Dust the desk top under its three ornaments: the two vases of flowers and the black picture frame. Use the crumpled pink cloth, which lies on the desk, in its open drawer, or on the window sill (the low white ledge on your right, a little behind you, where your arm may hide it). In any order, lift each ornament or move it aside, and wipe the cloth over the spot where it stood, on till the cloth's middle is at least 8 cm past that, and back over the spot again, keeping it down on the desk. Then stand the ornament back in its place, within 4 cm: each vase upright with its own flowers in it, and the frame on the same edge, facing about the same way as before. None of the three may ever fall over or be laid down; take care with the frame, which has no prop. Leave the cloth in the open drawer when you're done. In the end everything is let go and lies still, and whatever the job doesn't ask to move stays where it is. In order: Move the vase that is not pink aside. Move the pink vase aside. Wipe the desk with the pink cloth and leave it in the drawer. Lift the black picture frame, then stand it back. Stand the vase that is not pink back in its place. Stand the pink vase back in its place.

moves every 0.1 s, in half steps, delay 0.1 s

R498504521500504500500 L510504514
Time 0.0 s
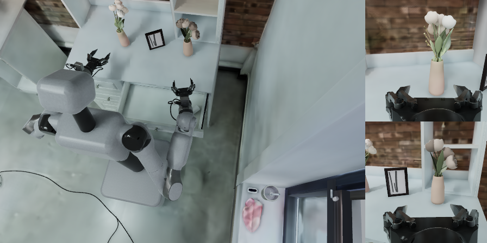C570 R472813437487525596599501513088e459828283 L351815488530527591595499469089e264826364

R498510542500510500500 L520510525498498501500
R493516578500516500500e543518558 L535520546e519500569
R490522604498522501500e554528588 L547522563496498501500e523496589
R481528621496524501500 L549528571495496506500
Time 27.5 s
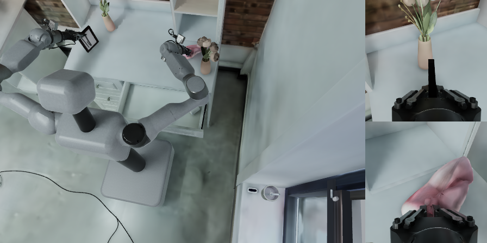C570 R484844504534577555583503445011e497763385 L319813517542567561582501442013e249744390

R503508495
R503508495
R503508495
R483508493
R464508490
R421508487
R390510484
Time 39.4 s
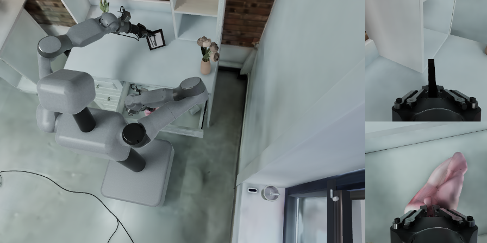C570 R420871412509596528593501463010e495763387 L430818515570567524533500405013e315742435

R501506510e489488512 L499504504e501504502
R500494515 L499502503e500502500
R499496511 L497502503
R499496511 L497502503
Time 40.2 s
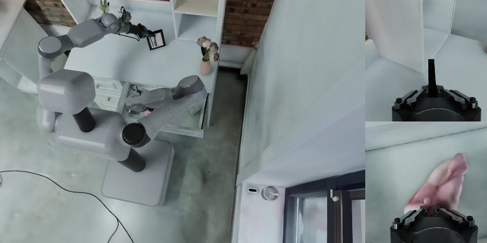C570 R420873413510595528593501463010e493763389 L430819516570567525532501405013e315742436

hold
hold
hold
hold
R500500500500500500540 L500502500500500500536
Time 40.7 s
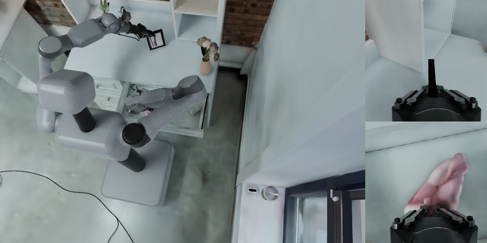C570 R420873413510595528593502463010e493763389 L430819516570567525533501405013e315742436

R500498500500500500540 L500502500500500500536
R500498500500500500540 L502500499500500500530
R499498498500500500527 L502498499500500500511
R498482492500500500514e497480503 L485482492
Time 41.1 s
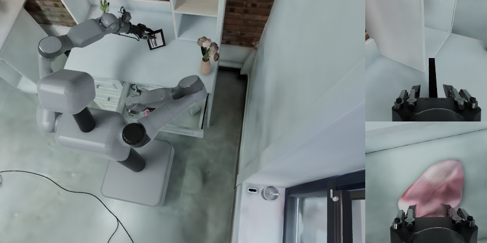C570 R420872413510595529593502463057e493761389 L429820516570567525533502406048e313741435

R497466490500500500506e498470501 L467466487
R493442485 L447442483
R492424481 L436434476
R488414481 L443440478
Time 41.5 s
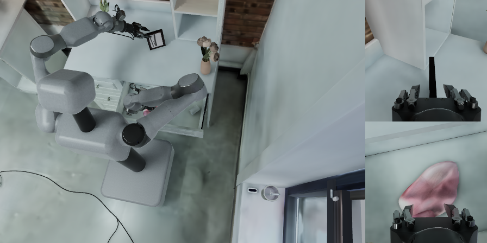C570 R419861411510595528592502462063e494756388 L419810513570567525533502406048e306737432

R488414481 L456452480
R491432486 L479476486
R493452492 L494490494
R498476494 L502500493
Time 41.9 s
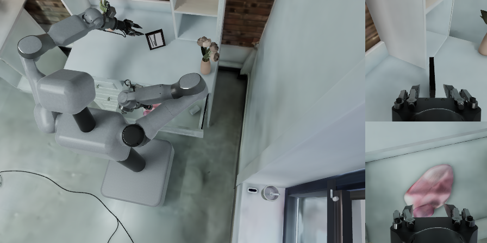C570 R417847408510595529593502462063e495749386 L414804511570567526533502406048e299732429

R499492498 L501500496
hold
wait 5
R516492510502500499500 L482486495
R529484520506500498500 L465474490
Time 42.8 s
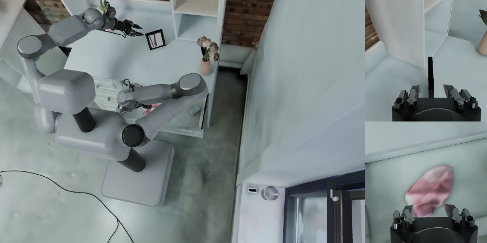C570 R417846408510595529593502463063e496748384 L413804510570567525532501405048e297732428

R554470538511502496500 L436474495503486497506
R569460548513502494500 L417484494506474492506
R587456557515502493500 L401508493509460489514
R595456563517502493500e544494384 L398526496510452486511
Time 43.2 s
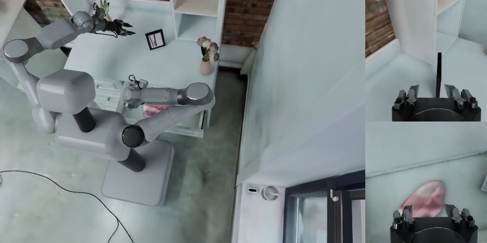C570 R432838417513592538593501464063e504747367 L395800512566562543551505414057e281732419

R601462563526506490508e534500393 L400538489508452485517
R605464562533508486508 L400538493510450484512
R603474550533508486512 L406542495510450486517
R603478550533510486508 L411542498509450487512
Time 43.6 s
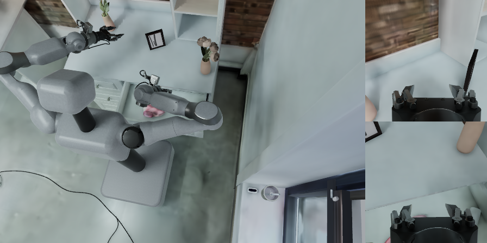C570 R451830430522581554592501460071e511749348 L375805514552551568578505437074e266739410

R605484547535510485513e510540417 L413542510509454487512e469556487
R607486548536510482509 L410546520510456491506e480558496
R610490545535512483508 L409550543512456492500
R612494545532514482500 L416550560515456493500
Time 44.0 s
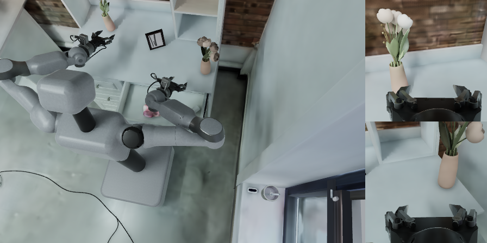C570 R476823443537555575589502454085e513757333 L353812521526539589596501472087e262750410

R602502539533518479500 L430552578513460496500
R589508537535518479500 L449552585510468499500
R561522534517510488500 L471538576504482501500e540540540
R546526532 L487526560500494500500e524534524
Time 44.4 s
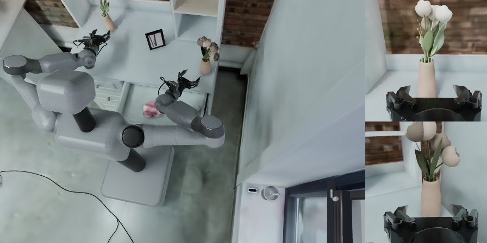C570 R494823451551533579584502445087e513758335 L342821536506531595600501494087e269755418

R525510521 L494510533
R511502507 L495504512
hold
hold
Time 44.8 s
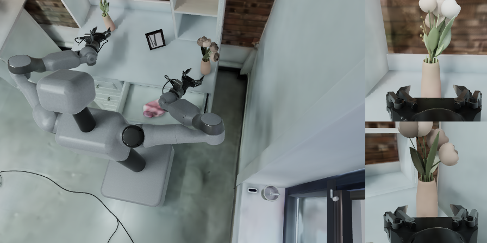C570 R497824454551533579584502445087e513757338 L341822541505531595600500494087e271759420

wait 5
R509506514 L503506516
R517512528 L504512532
R529516541 L503516549
R536518549 L501518558
R539518551 L500518561
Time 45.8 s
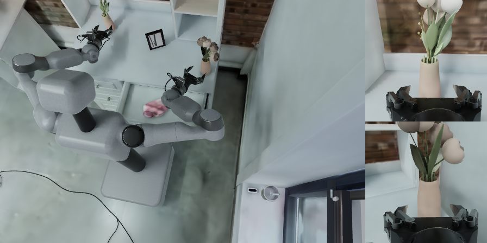C570 R501827462551533580584502446087e512757343 L343826549506532595600500494087e276761424

R538518547 L497518559
R533516540 L497516551e526528517
R529514533 L497512543e523528514
R519508519499500498460 L496508526502498499460
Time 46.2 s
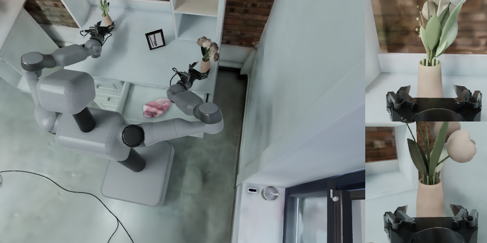C570 R507831471551533579584502445087e511756349 L344829560506532595600500494087e282765427

R511504509499500498460 L496502514502498499460
R503502503500500500460 L499500504500500500460
R501500502500500500460 L501498502500500500460
R500500500498500501460 L501498502500500500460
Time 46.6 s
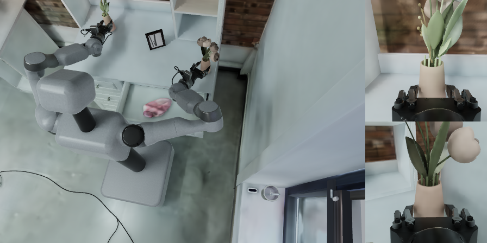C570 R508831472551533579584502445060e511756351 L343830561505531595600500495054e283766428

R500502500498500501460 L501498502500500500460
L500498500500500500460
hold
R498482501 L501480497
R497464503 L503462497
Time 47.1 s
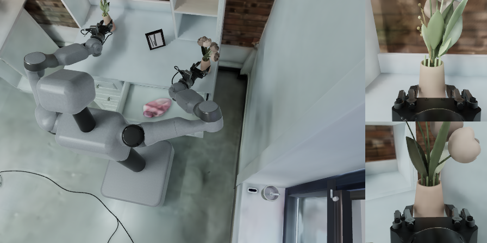C570 R508831472551534579584501445060e511755351 L343829561505532595600500495054e283766428

R486456521502496499490 L516456485502504499490
R475462535504492499490 L527460473502506499490
R455478558502486499490 L548478452502510499490
R447488573502482499490 L562486437502514499490
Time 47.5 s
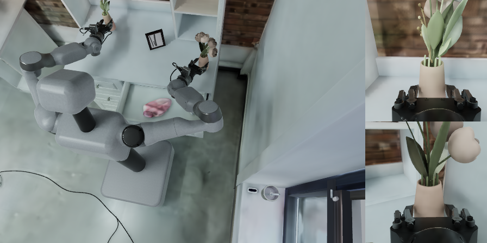C570 R504826477548534581586501449060e511754352 L347824557508532594600500492054e280763427

R434490590502478499490 L577496418500518500490
R429494595502478499490 L582494407502518499490e479510486
R431490595502478499490 L582494412502518499490e482516489
R441494585502480499490 L575498418499516498490
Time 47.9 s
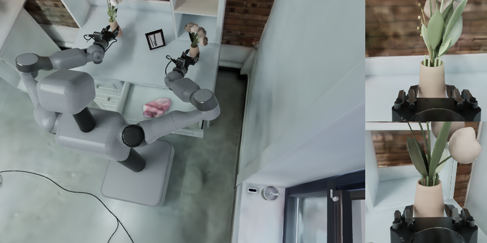C570 R488825495533534588593501464060e507752364 L362823540518531593598501480054e277762425

R459498565502486499490 L556502439499512498490
R469506547502490499490 L544506453502510499490
R487518525 L520520477
R497528511 L509534489
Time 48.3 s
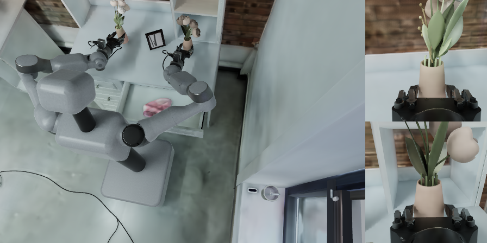C570 R479828507524533591597502474060e503753374 L373825528526531591596501472054e276764424

R501524504 L500530500
R501516504 L499522503
R501504504 L501508502e497514499
L501500502e497512497
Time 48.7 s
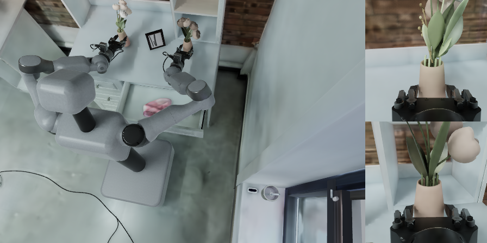C570 R479831507524533591596502474060e502755376 L373830528526531591596501472054e277767425

hold
hold
hold
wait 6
R499502498500500500528 L497500499500500500535
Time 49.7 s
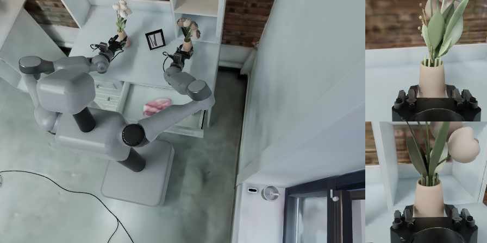C570 R479831507524533591596502474060e502755376 L373830528526531591596501472054e277768425

R499502498500500500528 L499500498500500500535
R493494479500500500524 L495494478499500498530
R489480464500500500508 L492488461499500498512
R479470433 L483476430
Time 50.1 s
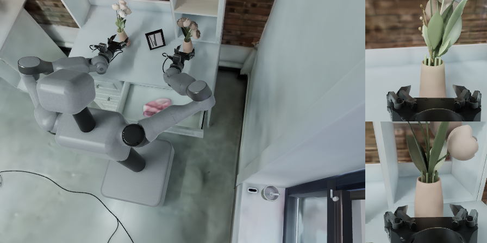C570 R478831503524533591596501474087e503754373 L371829525525531592596500473087e274767422

R473462412 L477468407
R465462402 L478466396
R463460401 L480466395e442502447
R467468422 L487474416e455508455
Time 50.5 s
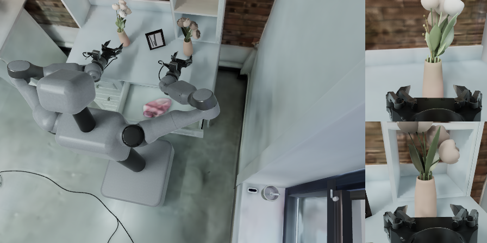C570 R474824484525533591596501473087e508752362 L365822506525531592596501473088e265765415

R475476447 L493484437
R488484476 L499492469
R496490493 L501498489
R502492499
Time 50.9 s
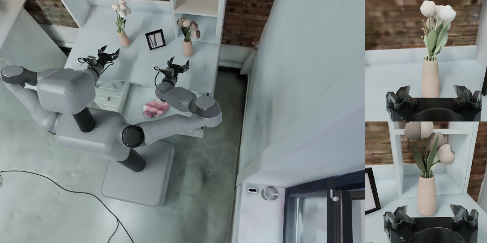C570 R470822477524534591597502474087e510752355 L364820499526531592596500473088e260765410

R503494501
R503494501
R503494501
R503496501
hold
